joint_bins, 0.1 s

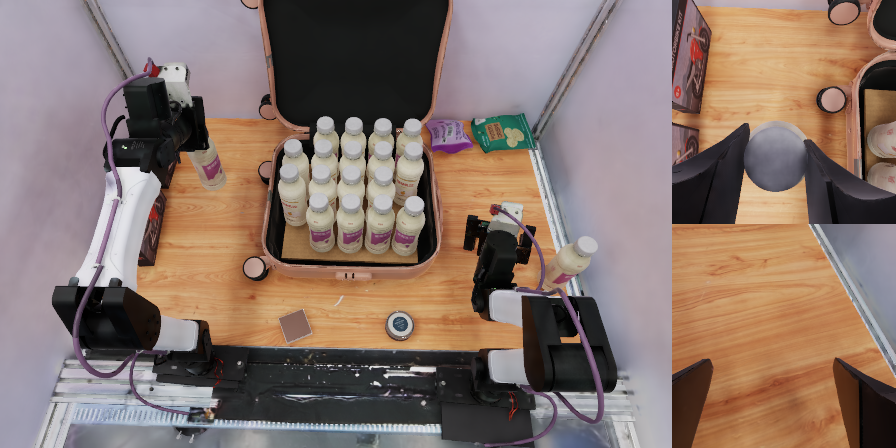R joints 4 77 13 49 23 -6, 339 -349 92, 92 -32 -24, -27 -94 20, 87. L joints 4 77 82 -34 0 1, 396 336 315, 87 6 -49, 7 -100 0, 39. Camera -189 -25 961, 51 6 -86, 10 -100 -2

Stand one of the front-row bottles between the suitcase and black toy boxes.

128 128 128 128 128 128 255 133 139 124 143 128 128 71
